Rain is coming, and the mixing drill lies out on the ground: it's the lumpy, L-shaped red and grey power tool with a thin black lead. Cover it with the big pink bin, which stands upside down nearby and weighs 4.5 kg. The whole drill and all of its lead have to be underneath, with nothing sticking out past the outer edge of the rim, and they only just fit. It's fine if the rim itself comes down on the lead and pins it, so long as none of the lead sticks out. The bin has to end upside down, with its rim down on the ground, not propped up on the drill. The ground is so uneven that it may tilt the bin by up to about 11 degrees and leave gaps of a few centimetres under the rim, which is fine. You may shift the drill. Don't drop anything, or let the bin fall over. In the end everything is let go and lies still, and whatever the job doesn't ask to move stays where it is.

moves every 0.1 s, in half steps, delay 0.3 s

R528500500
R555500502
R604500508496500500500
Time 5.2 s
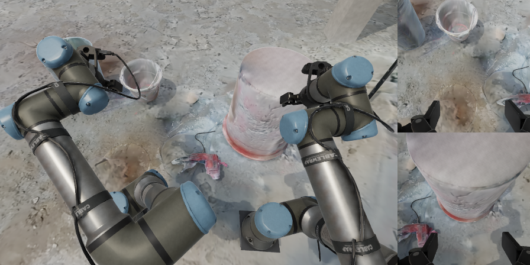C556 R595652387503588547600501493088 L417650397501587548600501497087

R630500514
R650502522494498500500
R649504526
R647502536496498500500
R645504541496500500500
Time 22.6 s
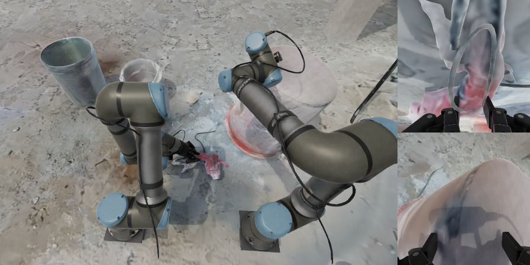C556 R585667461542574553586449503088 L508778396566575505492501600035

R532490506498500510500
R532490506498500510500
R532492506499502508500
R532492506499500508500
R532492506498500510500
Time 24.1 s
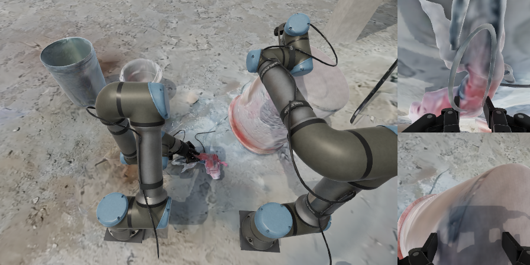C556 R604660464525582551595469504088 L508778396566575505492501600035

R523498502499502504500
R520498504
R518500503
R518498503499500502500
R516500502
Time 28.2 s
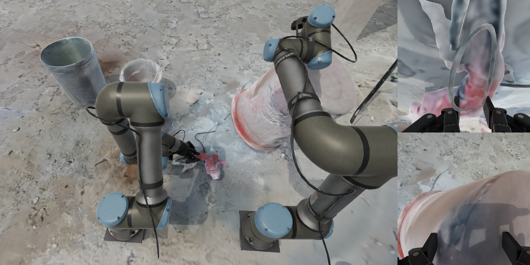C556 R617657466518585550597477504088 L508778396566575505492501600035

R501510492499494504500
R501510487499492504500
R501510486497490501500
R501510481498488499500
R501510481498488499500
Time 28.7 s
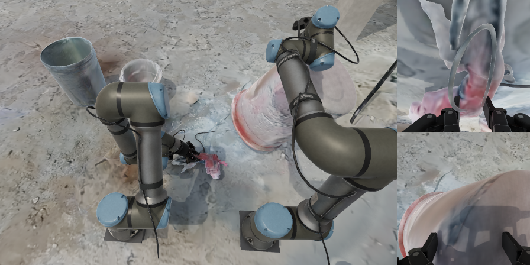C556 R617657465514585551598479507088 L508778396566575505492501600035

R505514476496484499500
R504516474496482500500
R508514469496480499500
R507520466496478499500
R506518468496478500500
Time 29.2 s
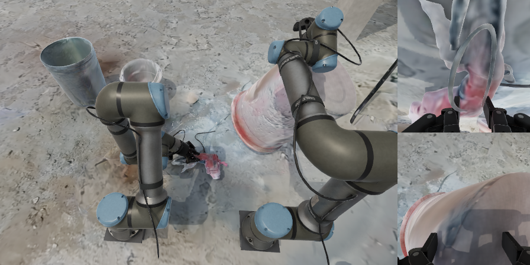C556 R616656464511584553597480513088 L508778396566575505492501600035

R514528454494472498500
R500500500500500500500
R500500500500500500500
R500510504
R499504508
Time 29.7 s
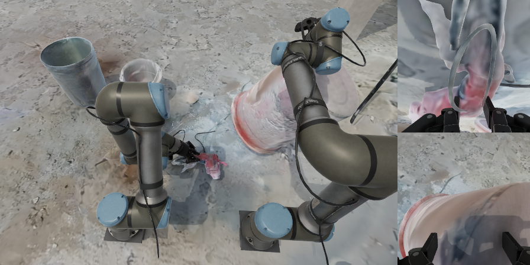C556 R615654462508583555596478519088 L508778396566575505492501600035

R500504506
hold
hold
hold
R503504499499502502500
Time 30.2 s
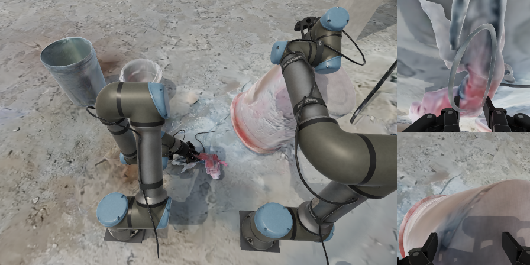C556 R615654463507583555596479520088 L508778396566575505492501600035

R505504498499504504500
R508504497500508506500
R511504494499510508500
R514506492500512511500
R516506491499514513500
R511506494498510510500
R511506494499510508500
R510506495499510508500
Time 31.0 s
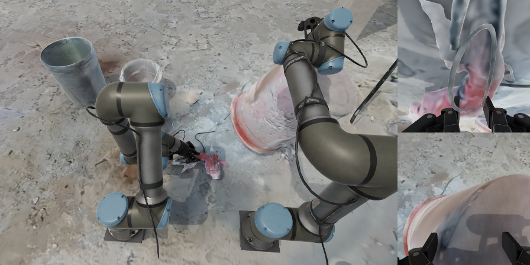C556 R617654461506583555598484514088 L508778396566575505492501600035

R511506494498510510500
R511506494498510510500
R510506495499508508500
R510506495500508506500
R508504495500508506500
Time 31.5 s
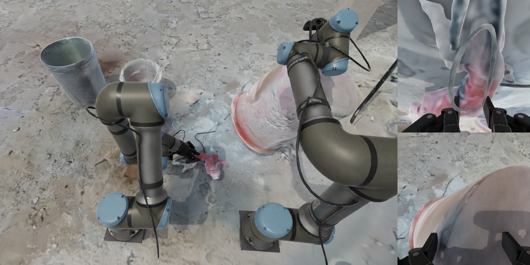C556 R619654460503584554600492506088 L508778396566575505492501600035

R508506497500508506500
R506506496500506506500
R508506497498506506500
R506506496498506506500
R506506496498506506500
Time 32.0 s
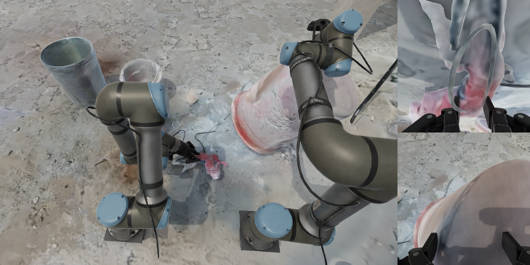C556 R621655459502584554600498500088 L508778396566575505492501600035

R505506498500504504500
R508506497499506504500
R506506496499506504500
R506508496498506506500
R506508496498506506500
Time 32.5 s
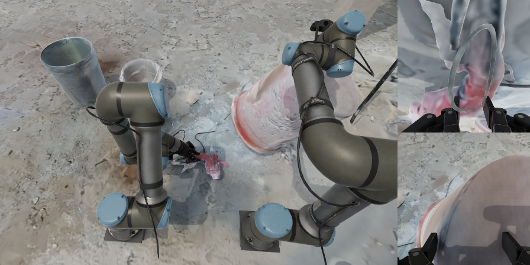C556 R622655458501584554600502496088 L508778396566575505492501600035

R506508496
R504510495499504504500
R504510495499504504500
R503510497
R503510499
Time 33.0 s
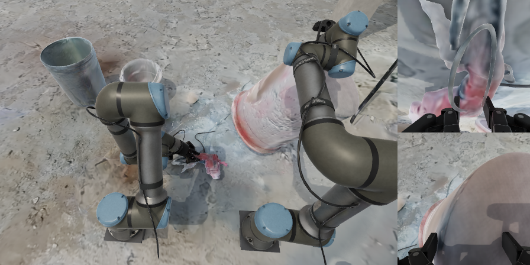C556 R623655458500584554600505492088 L508778396566575505492501600035

R503510499
R501510498
R501510498
R501510498
R501510498
R501510498
R501510498
R501510498
R501510498
R501508498
R501508498
R505508498
R510508497
R517506494499500504500
R522506493
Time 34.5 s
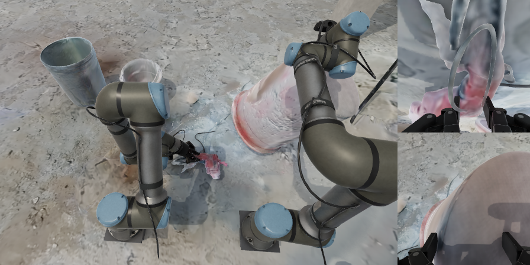C556 R623655458500584555599506491088 L508778396566575505492501600035

R527504491500500506500
R529504492498500506500
R522506493
R519508495499500504500
R523506492500500504500
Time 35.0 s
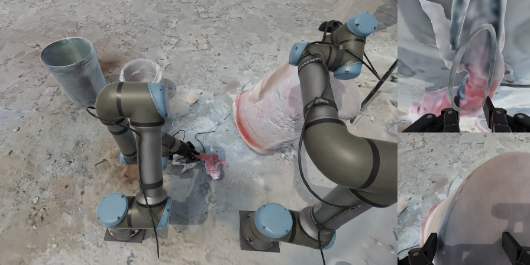C556 R627654456497583555599509491088 L508778396566575505492501600035

R524506492
R524508492498500506500
R526508493498500506500
R526508493498500506500
R524508492498500506500
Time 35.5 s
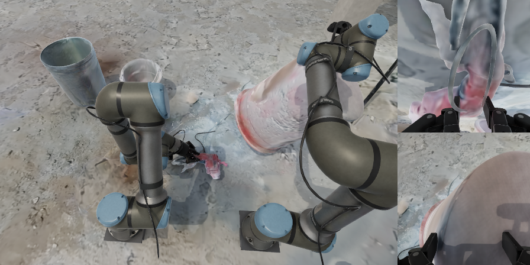C556 R632653455495583556599512492088 L508778396566575505492501600035

R526508493500500506500
R524508492
R522508493500500504500
R524508492498500506500
R524510492
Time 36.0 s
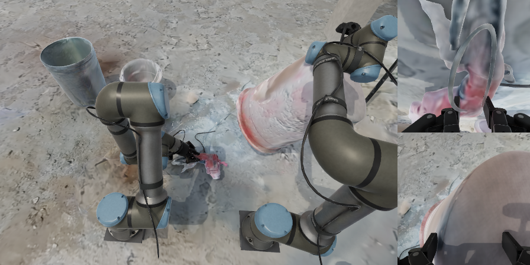C556 R638653453491582557598516492088 L508778396566575505492501600035

R524510492498500506500
R524510492500498506500
R524510492
R524510494498500506500
R524510492498500506500
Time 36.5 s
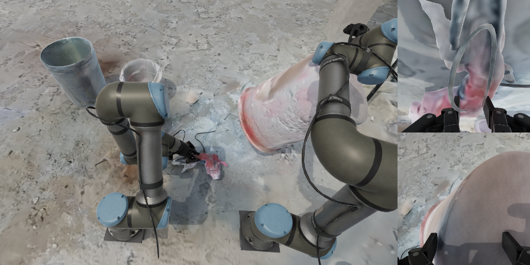C556 R643652451489581558598519492088 L508778396566575505492501600035

R524510494
R522510493500500506500
R524510492500500506500
R524510492
R522512493498498506500
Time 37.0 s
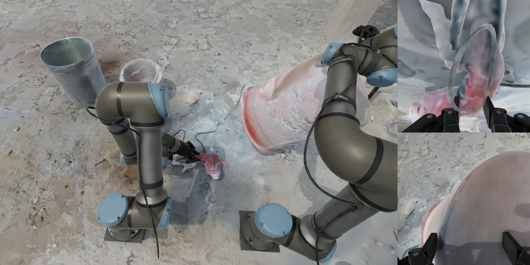C556 R649652450485580558597523493088 L508778396566575505492501600035

R524512494498500506500
R524512494
R524512494500500506500
R524512492500498506500
R522512493500498506500
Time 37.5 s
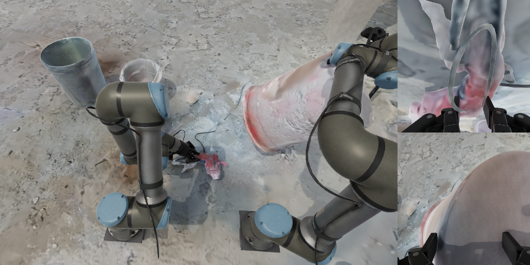C556 R655652448483579559596527493088 L508778396566575505492501600035

R519512495498500506500
R521512495498500506500
R522512493498500506500
R519512495500500506500
R519514496
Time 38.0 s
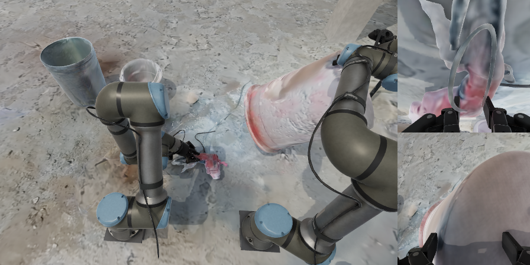C556 R660653447480577560595530494088 L508778396566575505492501600035

R519514496500500506500
R514512497
R514512497
R511512498499498504500
R511514498
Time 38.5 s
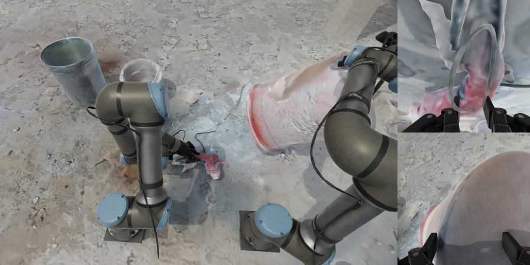C556 R665653445478576561594533494088 L508778396566575505492501600035

R510512497498500506500
R508512497
R510512497
R504512500
R504512501
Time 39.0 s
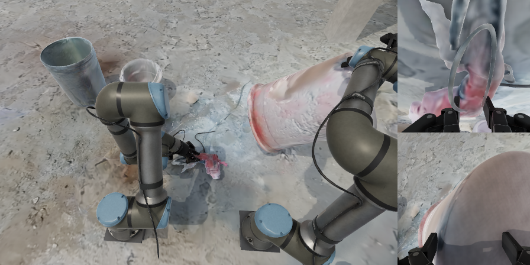C556 R669653444476575561594535494088 L508778396566575505492501600035

R502512501499498504500
R504512500
R504512500
R503514499
R502514501
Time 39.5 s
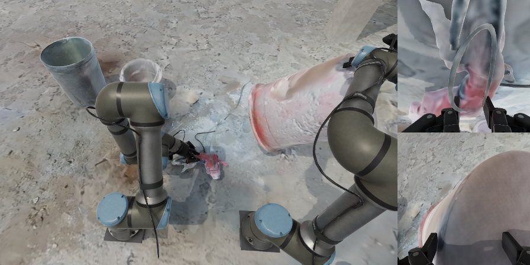C556 R670654444475575561593536494088 L508778396566575505492501600035

R502514501
R504514501499500504500
R504514500
R503512499
R500512500
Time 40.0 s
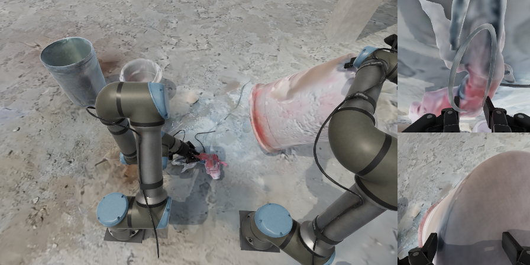C556 R671654444474575561593536495088 L508778396566575505492501600035

R502512501
R502514501
R502514501499500504500
R502514501
R502512501
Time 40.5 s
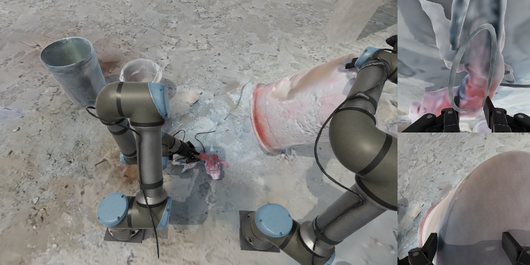C556 R673654443474574561593537495088 L508778396566575505492501600035

R497512501
R497512501
R496512500
R496512500
R496512500
R497512503
R497512503
R497512501
R496512500
R496512500
R496512500
R497512503 L500488500
R497512503 L500476500
R497512503 L502448501
R496514500 L503428503
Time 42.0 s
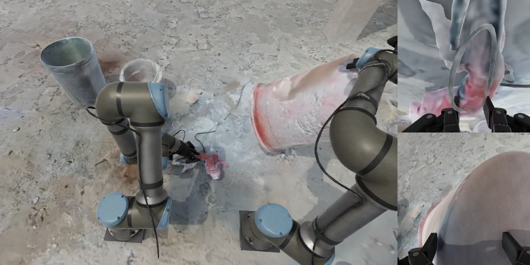C556 R673654443474574562593537495088 L507778396566575505492501600035

R496514500 L503444503
R496514500 L500474504
R497512501 L501496503
R497512501 L501496503
R497512501 L501496503
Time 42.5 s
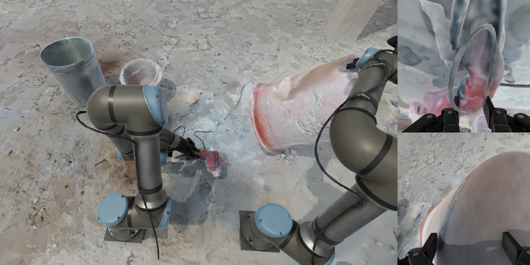C556 R673654443474574562593537495088 L507768396566575504492502600035

R495512502 L501496503
R497512503 L501496503
R497514503 L501496503
R497514503
R496512500
R496512500
R496514500
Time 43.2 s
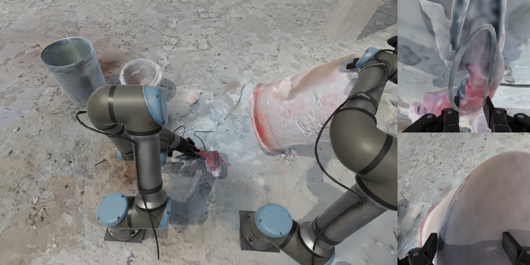C556 R674654443474574562593537495088 L508768396566575504492501600035

R496514500 L501486503499504502490
R496512500 L504472506495506502490
R497512503 L509448516492510505490
R497512503 L513436522488512504490
R497512503 L521416540485518505490
R496512500 L527410551481520505490
R496514500 L536408568480522507490
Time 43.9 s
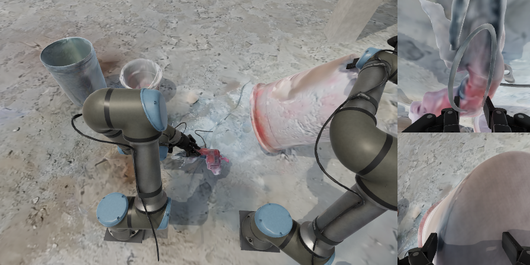C556 R674654443474574562593537495088 L509762398565576499496505600035

R496514500 L538416573478522507490
R495514502 L543428581478522507490
R497512503 L546438585478522507490
R497512501 L549452590478522507490
R496512500 L551458595478522507490
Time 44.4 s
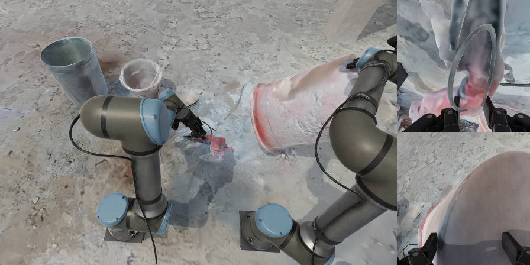C556 R673654443474574562593537495088 L516742412560577477511520597035

R496512500 L551478599478520507490
R496512500 L553490600480522507490
R497512503 L550522597485516505490
R497512503 L550542592488512504490
R497512503 L536576561493504502490
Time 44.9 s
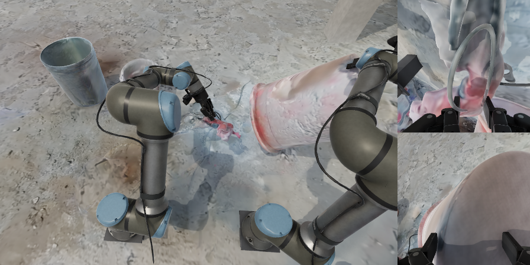C556 R673654443474574562593537495088 L527731434550574456526536590035

R496512500 L530594538
R496514500 L530592518
R496514500 L540574529
R497512503 L558550544502500501490
R497512503 L568542552504500500490
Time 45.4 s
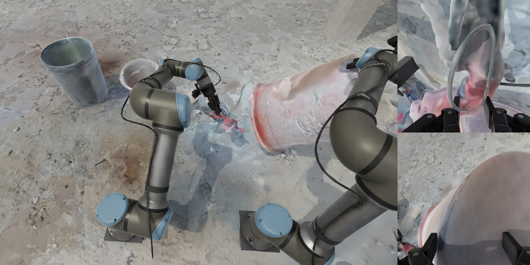C556 R674654443474574562593537495088 L537744451546572448531542585035

R497512503 L575536555508500497490
R496512500 L570540551510500495490
R496514500 L562546550520500493490
R496514500 L558552548527500491490
R496512500 L555554541530502488490
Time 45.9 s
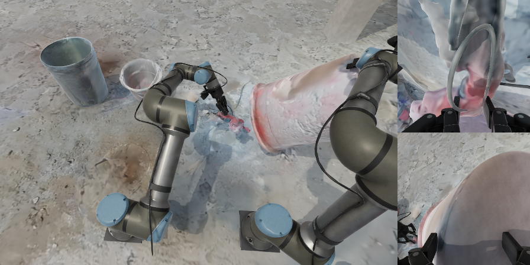C556 R674654443474574562593537495088 L551755462547573451531538587035

R497512501 L557554535528502487490
R497512501 L566548528526500489490
R495512502 L577546523525496490490
R495512502 L589540509520494493490
R495512502 L591536499515494495490
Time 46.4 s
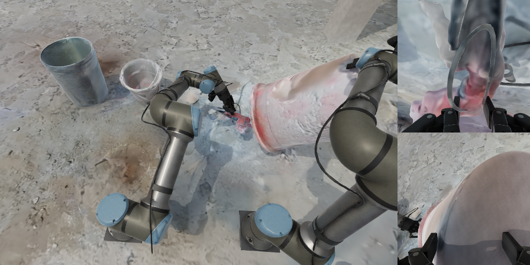C556 R673654443474574562593537495088 L564766472554578467534516593035

R496512500 L589528487508494497490
R496512500 L584522483505494498490
R497512503 L575516478503494499490
R497512503 L571512478502494501490
R497514503 L557508481
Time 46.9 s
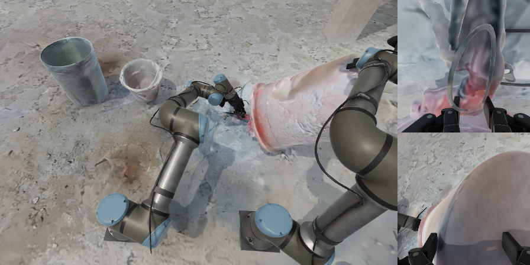C556 R673654443474574562593537495088 L584774474559579480530502595035

R496514500 L547506484500496500490
R496514500 L527504491
R496514500 L512502496
R497512501
R497512501
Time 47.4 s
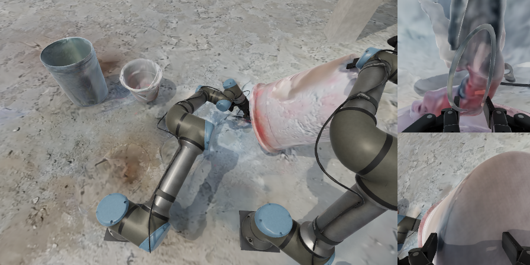C556 R674654443474574562593537495088 L597776469560578483526501596035

R496512500
R495512502
R495514502
R497512503
R497512503 L500502500
R496512500 L500504500
R496512500 L500506500
R496514500 L500508500
R497514503 L500506500
R497512503 L500506500
R496512500 L500506500
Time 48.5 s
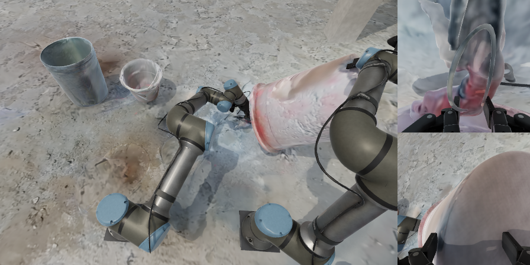C556 R673654443474574562593537495088 L598777469560578483526501597035

R496512500 L500508500
R496512500 L500506500
R497512503 L502506501
R497512503 L502506501
R497514503 L500506500
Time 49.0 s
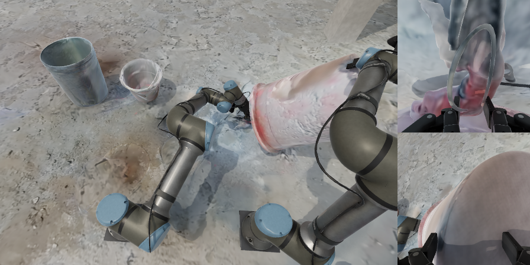C556 R673654443474574562593537495088 L598779469560578483526501597035

R496514500 L500506500
R496514500 L500506500
R496514500 L499506502
R497512501 L499504502
R497512501 L499506502
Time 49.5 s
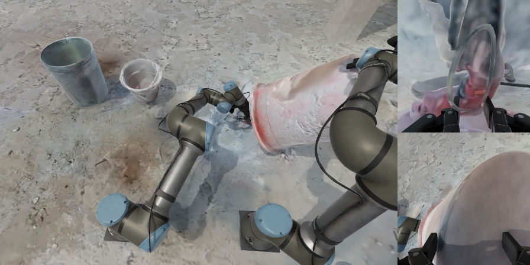C556 R673654443474574562593537495088 L598780469560578483526501597035

R497512501 L500506500
R495512502 L500506500
R495514502 L499506502
R497514503 L500506500
R497514501 L500506500
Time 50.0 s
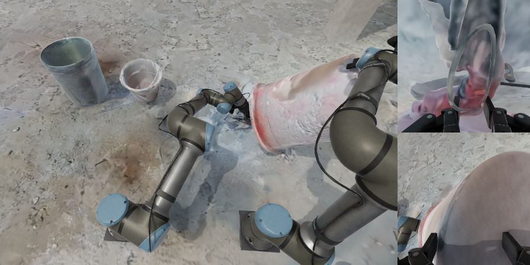C556 R673654443474574562593537495088 L598781469560578483526501597035

R496512500 L500506500
R496512500 L500508500
R496512500 L498510499
R496512500 L498510499
R496512500 L499512497
R496512500 L499512497
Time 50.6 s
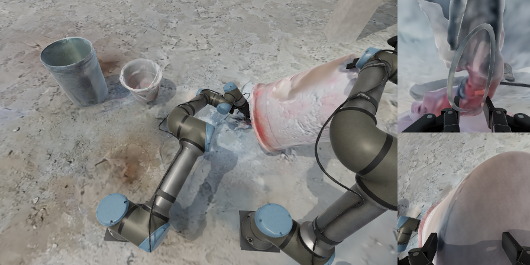C556 R674654443474574562593537495088 L598782469560578483526500597035

R495512502 L500500500
R495512502
R496512500
R496512500
R496512500
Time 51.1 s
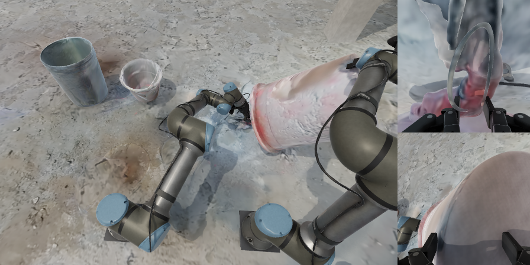C556 R674654443474574562593537495088 L598782469560578484526500597035

R495512502 L500502500500500500520
R495512502 L500502500500500500520
R495512502 L500500500500500500520
R496512500 L498504499500500500513
R496512500 L498504499
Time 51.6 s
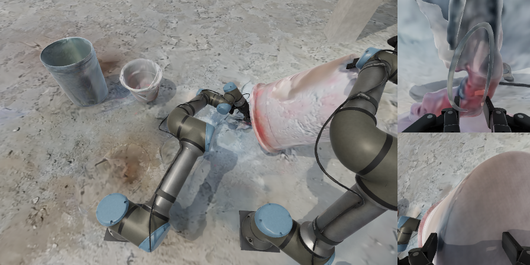C556 R674654443474574562593537495088 L598782469560578483526501597038

R495512502 L498504499
R495512502
R496512500
R496512500
R495512502
R495512502
R495512502
R496512500 L482486502501498498500
R495512502 L466472504
R495512502 L433448506498496493500
R495512502 L414438505497496490500
